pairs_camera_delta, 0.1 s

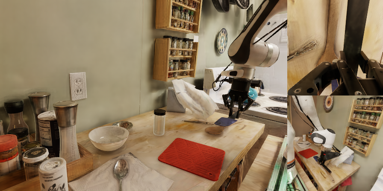R 420 91 806, -15 98 11, 68 18 -71, 28. Camera 336, 3 -97 -23

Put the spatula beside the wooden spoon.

position x=+36 y=+0 z=+0 rotation rx=+0.6 ry=-3.2 rz=-1.2 grip=-28
